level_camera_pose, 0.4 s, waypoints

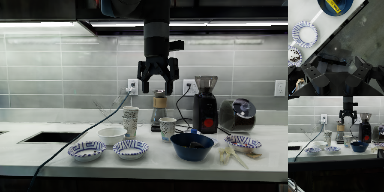R 37 40 495, 0 100 1, 69 0 -72, 85. Camera 319, 0 10 99, 100 0 0
R509510374500600501569500428085

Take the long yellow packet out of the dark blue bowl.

R536538402500600500596500472085
